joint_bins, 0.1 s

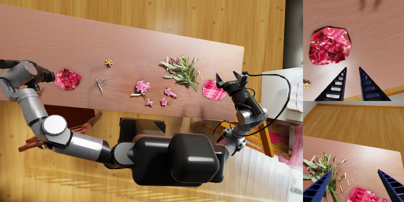R joints -18 -48 -29 -131 -60 91 -81, 438 -329 232, 78 19 -60, 24 -97 0, 103. L joints -71 96 -93 -47 132 68 -31, 338 632 105, 13 -1 -99, 36 93 3, 29. Camera 276 234 1141, -4 -17 -98, 11 -98 16

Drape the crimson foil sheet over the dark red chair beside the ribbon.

128 128 128 128 128 128 128 255 134 126 127 124 131 120 128 74
